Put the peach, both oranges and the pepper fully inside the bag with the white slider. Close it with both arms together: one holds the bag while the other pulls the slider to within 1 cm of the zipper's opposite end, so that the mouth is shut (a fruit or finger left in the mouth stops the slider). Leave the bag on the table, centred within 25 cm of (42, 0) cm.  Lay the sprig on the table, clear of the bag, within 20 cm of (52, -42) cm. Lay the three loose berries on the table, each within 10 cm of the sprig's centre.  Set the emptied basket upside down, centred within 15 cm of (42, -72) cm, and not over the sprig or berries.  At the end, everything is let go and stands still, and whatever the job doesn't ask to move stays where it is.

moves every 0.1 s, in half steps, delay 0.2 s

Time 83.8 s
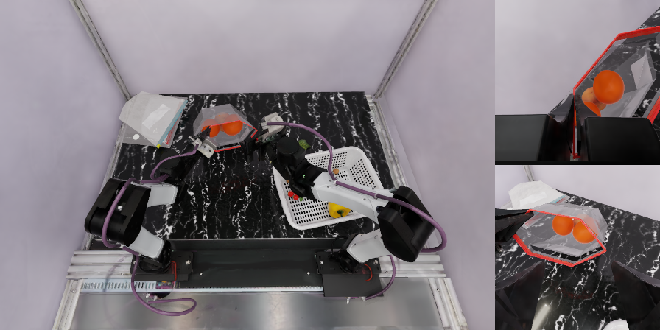C559 R508676379455516588589506545085 L474681396555482582573558464001

R647612390433516472500 L502508502
R647614388431514474500 L502506500
R647618382431512474500
R645620378429510476500
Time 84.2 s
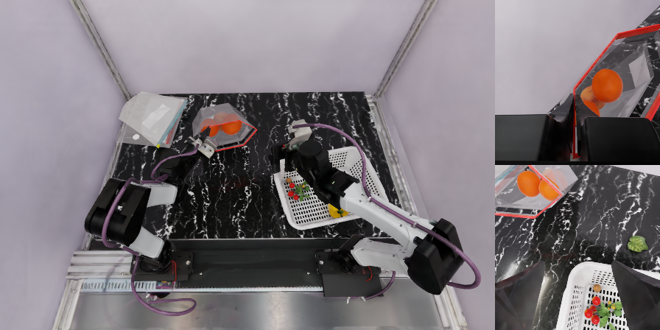C559 R531683369470539587595505530085 L474683396555484582572558463001

R641618374427510476500
R637612372427508478500 L502496500
R633610370427504478500 L502496500
R628606368429502480500 L502496500
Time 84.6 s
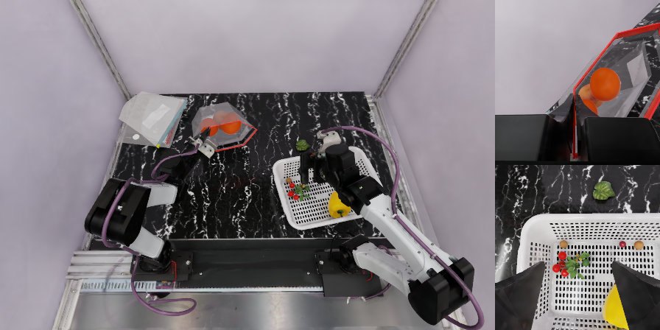C559 R557693359488562578599503513085 L474683396555485582572558463001

R624600369430500484500 L502496498
R571580392446490491500 L502496498
R520556419460482499500 L502496498
R474540445474474505500 L502496498
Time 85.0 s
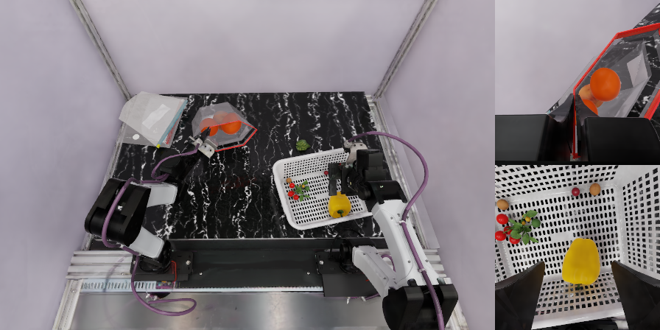C559 R582702346506580559600494497085 L474683396555485582572558463001

R465530461482476506500 L502496500
R467526467484482506500
R469526469486484506500
R473522471488488506500
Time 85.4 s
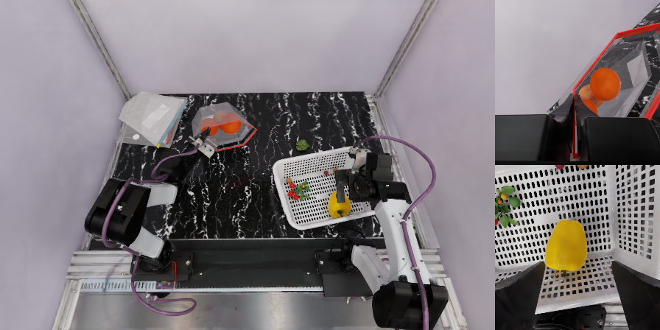C559 R582704343504584555600493504085 L474683396555485582572558463001

R485514480492494506500
R494504490
hold
hold
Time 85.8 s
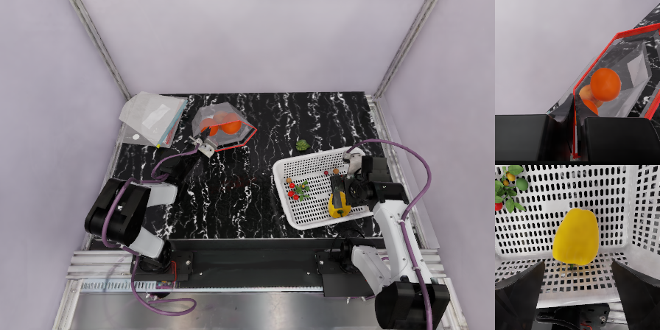C559 R579707339498587550599497510085 L474683396555485582572558463001

hold
hold
hold
hold
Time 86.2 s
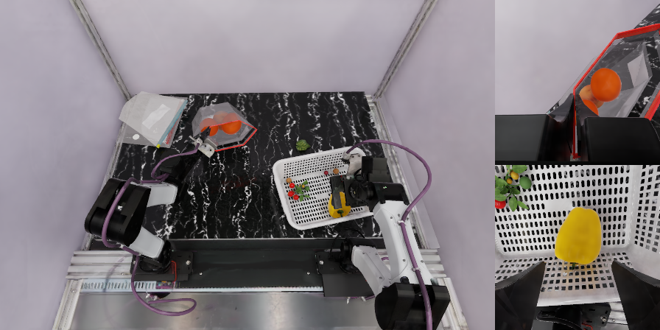C559 R578707339497587550599497510085 L474683396555485582572558463001

R502528512500506498500
R503554520498512498500
R503568524498516498500
R505564532502514498500
R507548538508514498500
R507536540512510498500
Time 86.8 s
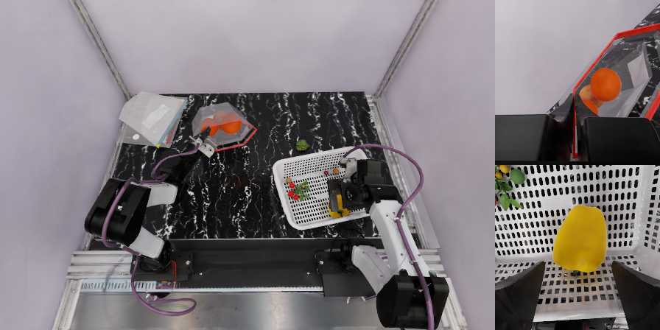C559 R578717338498590544600498508085 L474683396555485582572558463001

R507526538512508498500
R505522534512508498500
R505516528510506498500
R505512524508506498500
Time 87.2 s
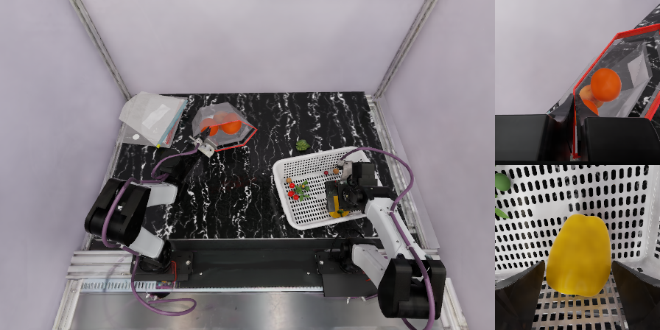C559 R578722340499589546600498506085 L474683396555485582572558463001

R505512522508506496500
R505514520506506496500
R504514516504506496500
R506504516504506498500
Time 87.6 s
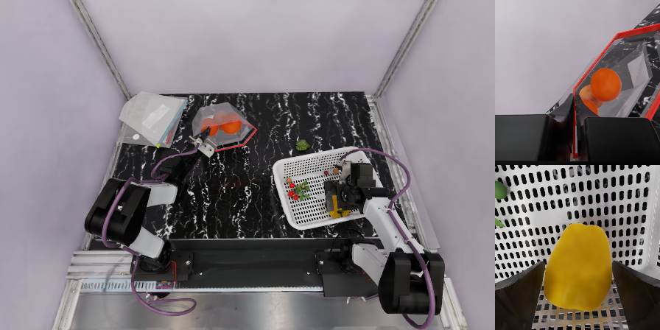C559 R578725342499588547600498506085 L474683396555484582573558463001

R506494514506506498500
R506492512506506498500
R506492510504506498500
R506492510504506498495
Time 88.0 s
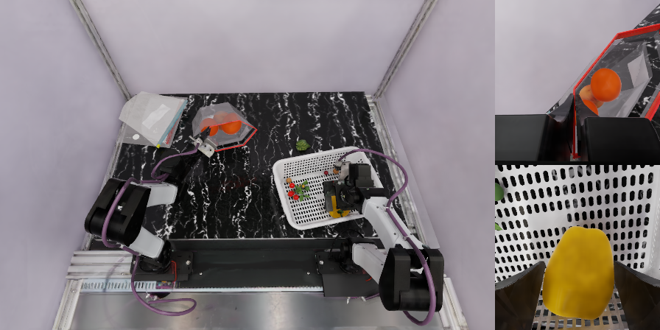C559 R578726343499588547600498506085 L474683396555484582573558463001

R506492510504506498495
R506492510504506498490
R506492510504506498490
R504492510504504498490
R504494510504504498490
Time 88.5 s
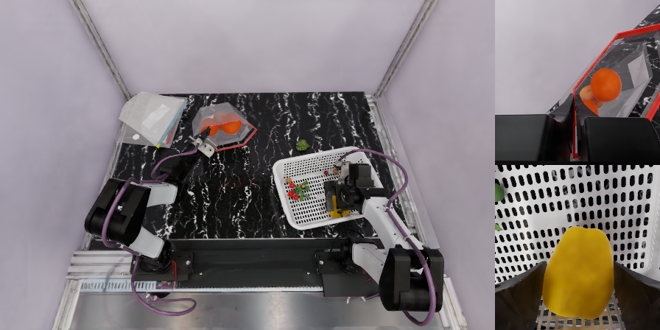C559 R578726343500588547600498505075 L474683396554484582573558463001

R504494510504502498490
R504494510504502498490
R502494508504500500505
R500494508
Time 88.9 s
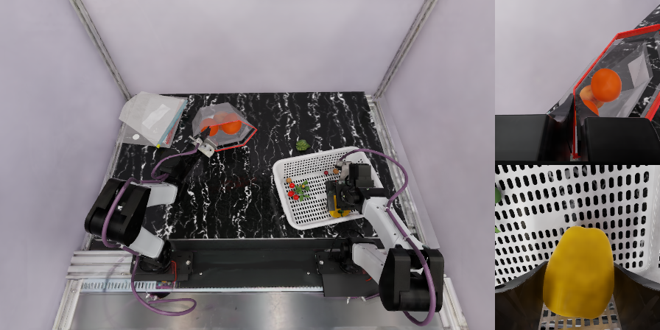C559 R578726343501588547600497503072 L474683396554484582573558463001

R498494506
R496494506
R498496504
R498496504
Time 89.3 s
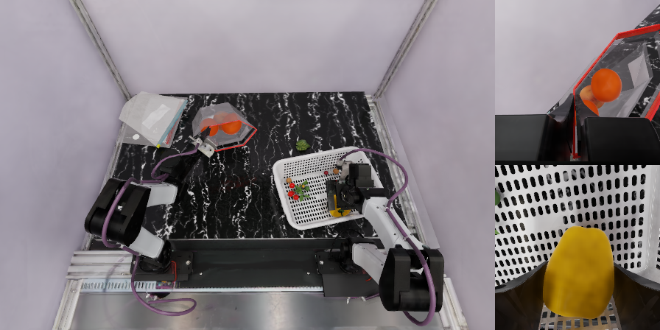C559 R579726344502588548600497503072 L474683396554484582573558463001

R498496502
hold
hold
hold
hold
